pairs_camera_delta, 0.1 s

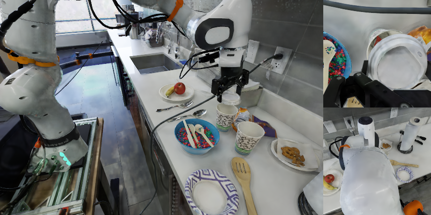R 274 -38 645, 18 79 59, 93 -32 15, 85. Camera 506, -3 -83 -56

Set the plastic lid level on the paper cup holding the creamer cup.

position x=+2 y=+20 z=+14 rotation rx=+0.0 ry=+0.1 rz=+0.2 grip=-13
